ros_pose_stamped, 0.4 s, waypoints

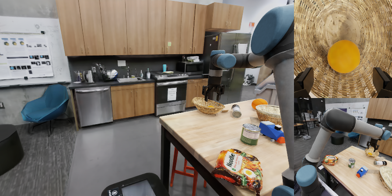R 648 -277 102, 0 0 -100, -34 -94 0, 72. Camera 76 510 399, 84 -45 -30, -48 -88 -2
pose: {position: {x: 0.6482, y: -0.2774, z: 0.1018}, orientation: {x: 0.985, y: -0.173, z: -0.002, w: 0.001}}
gripper: {position: 0.0719}

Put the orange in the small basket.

pose: {position: {x: 0.6508, y: -0.2798, z: 0.0332}, orientation: {x: 0.985, y: -0.173, z: -0.001, w: 0.001}}
gripper: {position: 0.0724}
